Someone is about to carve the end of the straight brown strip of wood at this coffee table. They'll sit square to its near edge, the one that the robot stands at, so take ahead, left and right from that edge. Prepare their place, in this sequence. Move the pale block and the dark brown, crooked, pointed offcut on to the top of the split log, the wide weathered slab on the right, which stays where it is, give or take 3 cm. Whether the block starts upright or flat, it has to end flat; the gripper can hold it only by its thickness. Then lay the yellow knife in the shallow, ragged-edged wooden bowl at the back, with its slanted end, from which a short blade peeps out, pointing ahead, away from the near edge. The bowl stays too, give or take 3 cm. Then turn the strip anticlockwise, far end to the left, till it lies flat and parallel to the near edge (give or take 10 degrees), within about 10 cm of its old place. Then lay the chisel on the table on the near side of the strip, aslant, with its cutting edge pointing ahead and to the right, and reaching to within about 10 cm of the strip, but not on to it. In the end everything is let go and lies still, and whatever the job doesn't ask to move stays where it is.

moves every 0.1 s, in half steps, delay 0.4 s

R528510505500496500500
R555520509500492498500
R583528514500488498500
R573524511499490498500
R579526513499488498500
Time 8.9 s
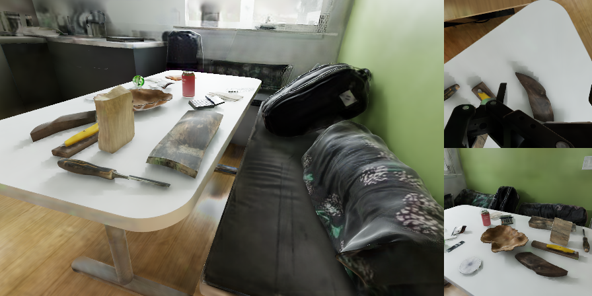C528 R347489372492600501435494576089e330406254

R583528516499486496500
R592530518499484496500
R573522513499488498500
R575524514499486498500
R581524515501486496500
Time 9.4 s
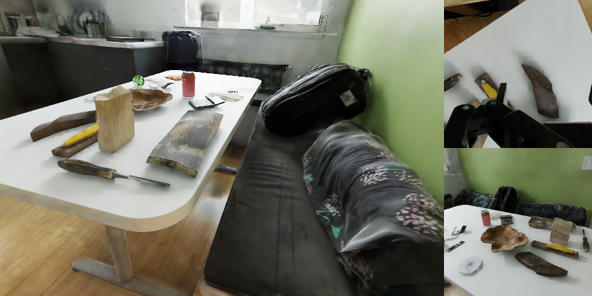C528 R358493374492600501432494573089e332403258

R592524518501484496500
R574518516499488498500
R576518516499486498500
R581520521499484496500
R593522522499484496500
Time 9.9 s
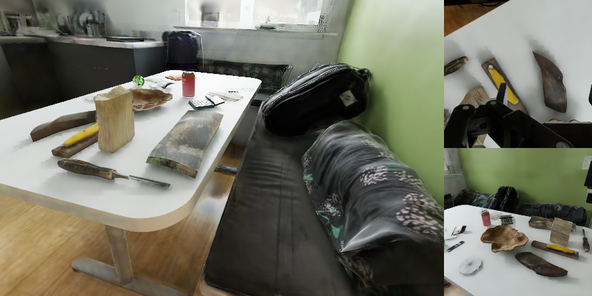C528 R370498375493600501427495569089e335400265

R576516518499488498500
R580518519499486498500
R585520522499486496500
R595524523499484496500
R578518519499486498500
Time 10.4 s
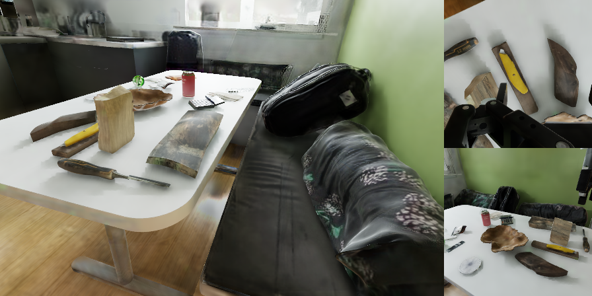C528 R385504377495600501422495563089e340398273

R582520519499486498500
R588522521499486496500
R597524523499484496500
R578518519499486498500
R580524519499486498500
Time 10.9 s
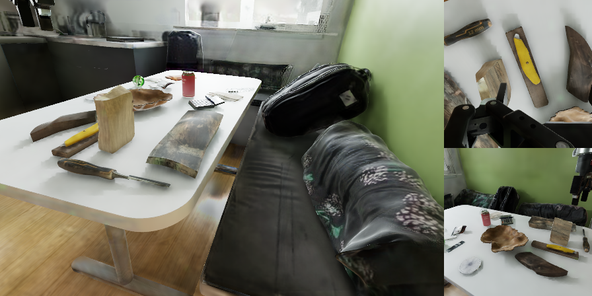C528 R397508379496600501419496558089e346396281

R584530520499484496500
R589534521499484496500
R576530516499486496500
R560536514499488496500
R544538513499488496500
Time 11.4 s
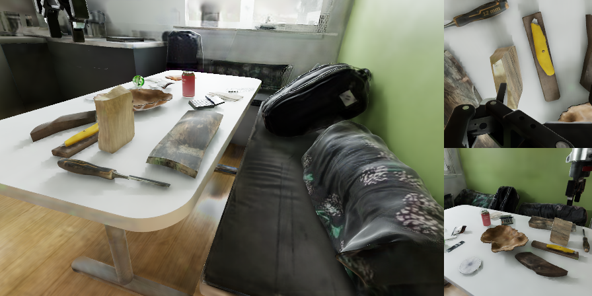C528 R411513382497600501414497552089e353396291

R533536510499488496500
R529532509499488496500
R527524506499490496500
R526518504499492496500
R526514504499492498500
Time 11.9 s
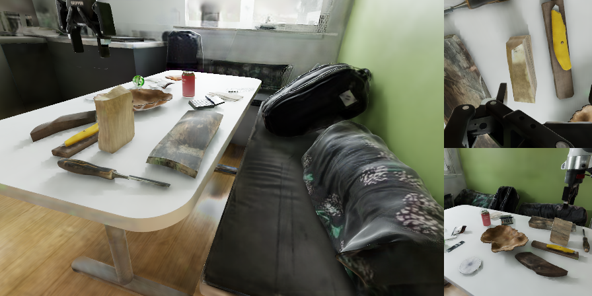C528 R421521384498600501411498546089e360397298

R526514504499492498500
R526514504499492496500
R526514504501494496500
R522508503501494496500
R518502502
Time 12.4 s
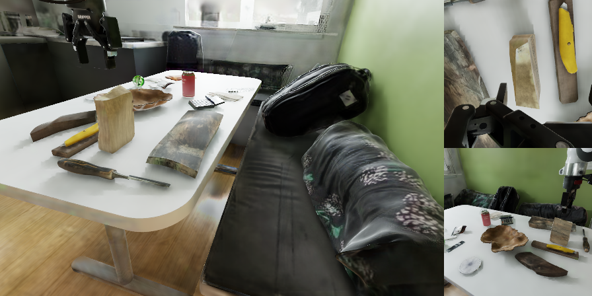C528 R422526384498600500410498543089e363398302

R516498502
R516496502
R516494502
R516494502
R514496501
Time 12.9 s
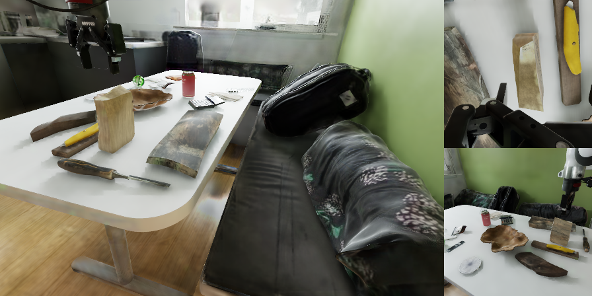C528 R423529384499600500409499542089e365398304

R510498500
R504500501
hold
hold
hold
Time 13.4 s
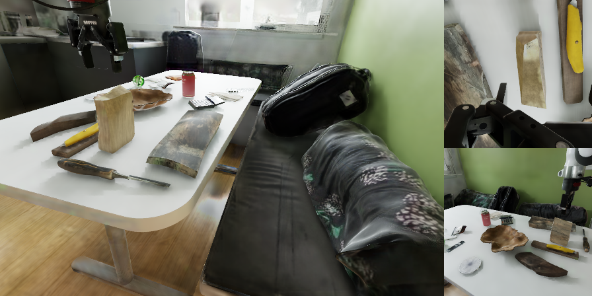C528 R425528385500600500408500540089e365399304

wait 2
R507528504501494504478
R515552508501488506478
R517560508502488507480
R514568510502492507491
R506562510502496507500
R502552509502500507500
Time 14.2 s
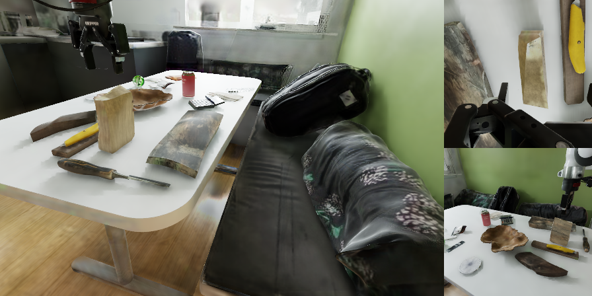C528 R426529385500600500407500538081e366399305

R498534510503502505500
R496526507503502505500
R496520507503502505500
R494518507503502505500
R494518507505504503500
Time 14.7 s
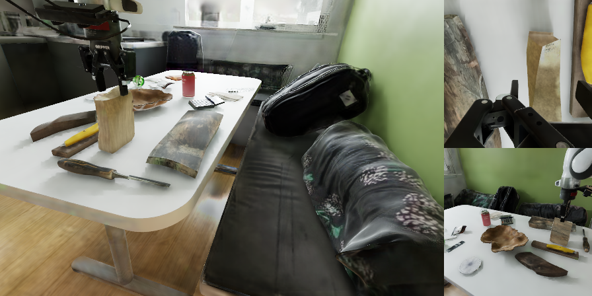C528 R428540385498600499405499533066e371402312

R494520507505504503500
R493520504503504503500
R491520504
R491514504
R491508504
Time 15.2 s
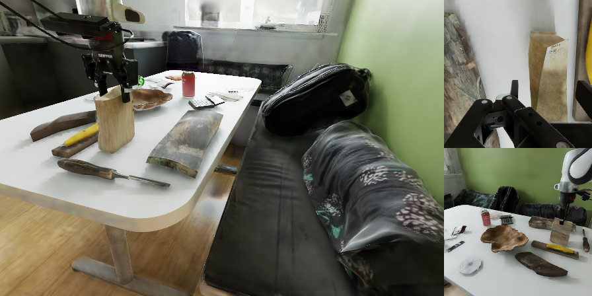C528 R429545385498600499405498532066e374404315

R491502504
R491500504
R491498504503502503460
R493498502503500503460
R494498501501500502460
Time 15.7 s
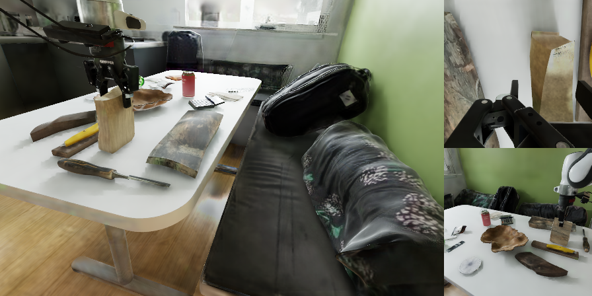C528 R429548385498600499405498532066e375405316

R496498499500500500460
R497498497500500500460
R499500498500500500463
R499500498500500500463
R499500498500500500463
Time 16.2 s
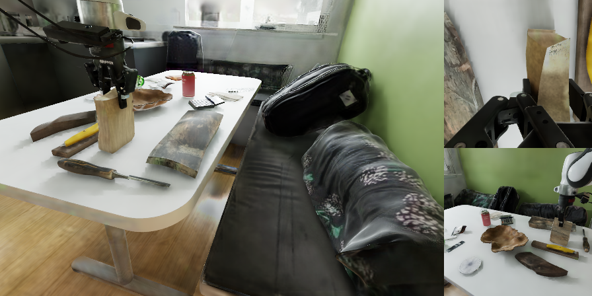C528 R428548386497600501406496533040e375405316

R499500498
R499500498
R499500498
R499500498
R499500498
R499500498
R499500496
R499500496
R499500496
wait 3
R501460496495500488490
R506420493491498475490
R514408491486500462490
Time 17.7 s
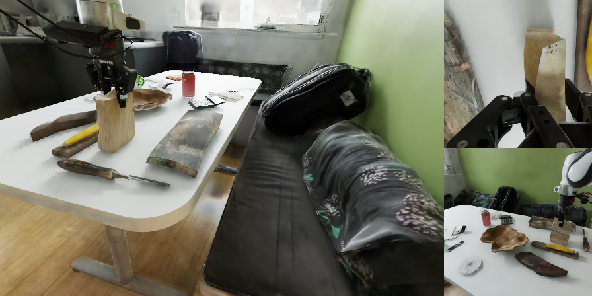C528 R428548386497600501406497533037e375405316

R521406491486500454490
R528426488485502449490
R533448483484502447490
R539468483484502447490
R545478484484502445490
R550484487486502445490
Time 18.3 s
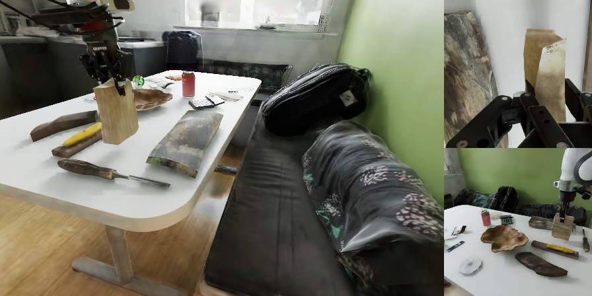C528 R430540385514599495406514530037e370402312

R553488492487502443490
R556494497487502443490
R560502500487502441490
R563508503487500441490
R568512508488500439490
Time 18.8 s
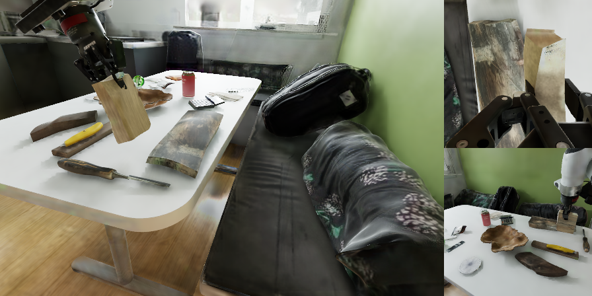C528 R434537380544589486415546525037e367401310

R571516513490498440490
R574520518490498438490
R573524520490496438490
R573528522490496438490
R568534526491494442490
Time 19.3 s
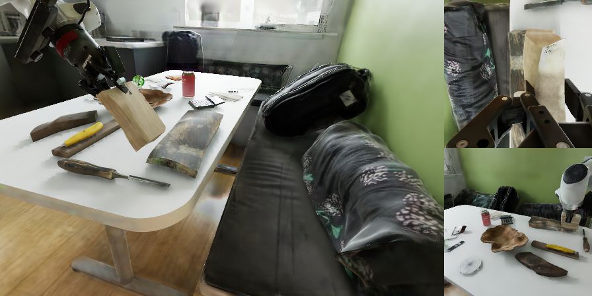C528 R440540373568569477433572518037e368404318

R562536533494494449490
R555532536496494456490
R553530535498494465490
R500500500500500500490
R500500500500500500490
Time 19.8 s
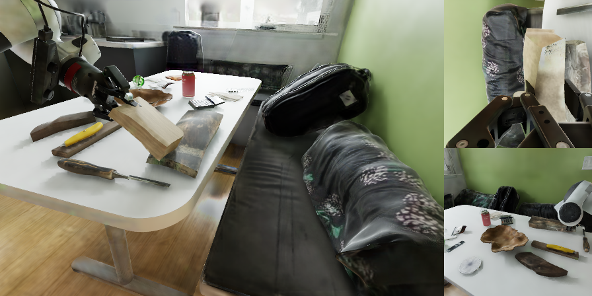C528 R448547369586543472458590509037e371413333

R495488503
R495488505
R495488505
R496488507
R498488510
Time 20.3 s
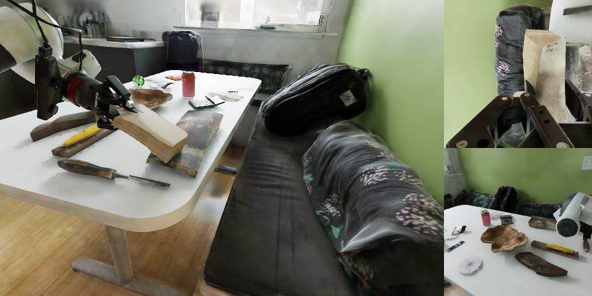C528 R449550368589535471465594506037e372419340

R497488512
R497488512
R499488512
R500490510
R502492509
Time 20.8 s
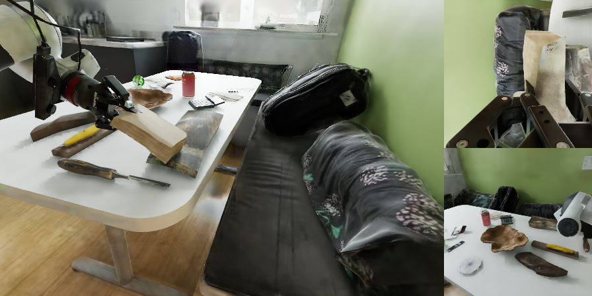C528 R448550368589535471465593505037e372418339

R505492505
R506494501
R506496499
R506496499
R506496499
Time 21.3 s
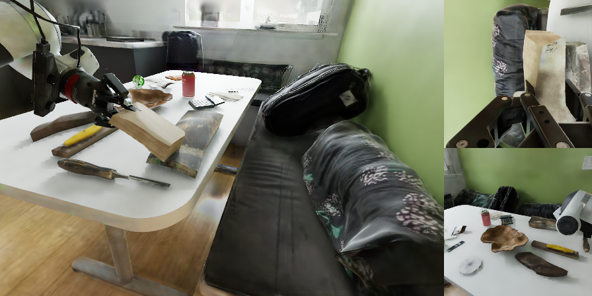C528 R447550369589537472463593506037e371417338

R512498503499500496490
R515498506500498492490
R518500510500498492490
R521502515500498490490
R524504520501496488490
R525508523501496486490
R527512523501494486490
R527516525502494484490
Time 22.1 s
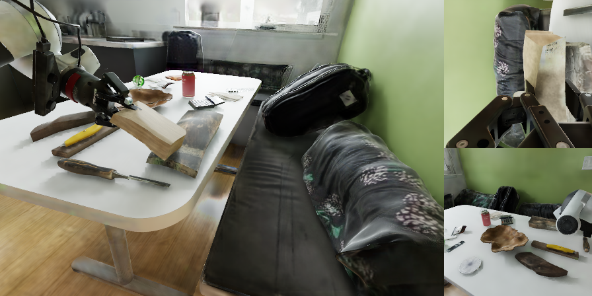C528 R448549369589536471464593506037e371417338

R527518525502494484490
R525518524504496484490
R525518526504494484490
R525518526504494484490
R523520526504494484490
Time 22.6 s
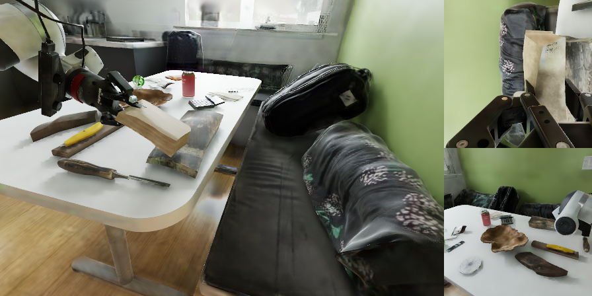C528 R451548370590532471468595506037e372419339

R521524525504494484490
R517524525503494486490
R515526522503494488490
R513528522503494488490
R512524519502494490490
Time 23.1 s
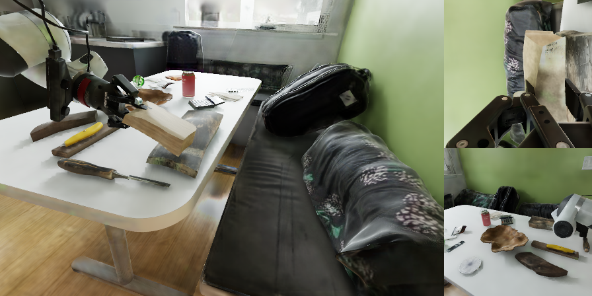C528 R454549371592529472472596506037e373422342

R510524519502494490490
R508526516502494490490
R508522516502494490490
R508524516502496490490
R508526516502496490490
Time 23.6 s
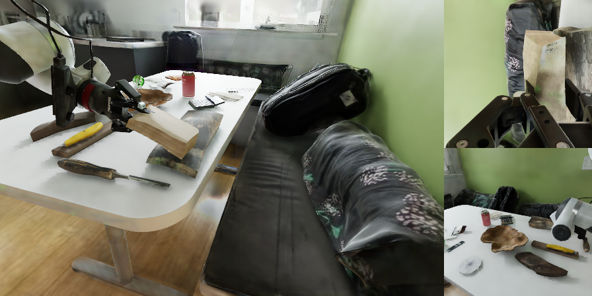C528 R455552372592527472473596506037e374425345

R508526516502496490490
R509526514504496493490
R507524514504496493490
R509524514503496495490
R509522514503494495490
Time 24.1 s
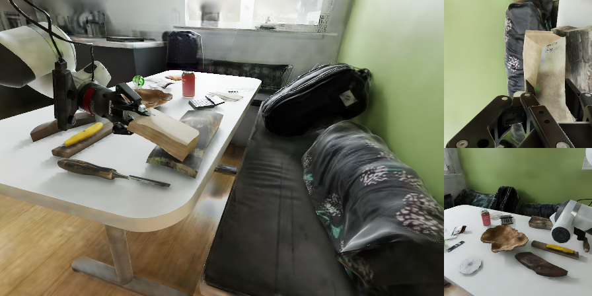C528 R455554372592526472475597506037e374426346

R509522514503494495490
R507522514501496496490
R506520510
R504518507
R500500500500500500490
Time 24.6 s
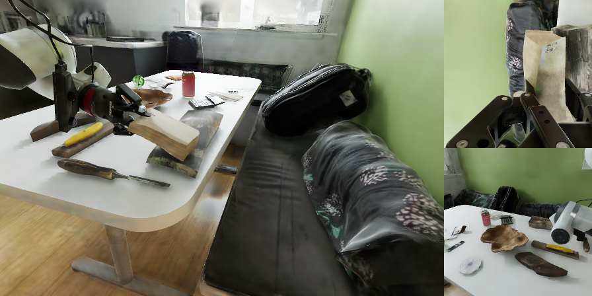C528 R455554373593525473476597506037e374427347

R500500500
hold
hold
hold
hold
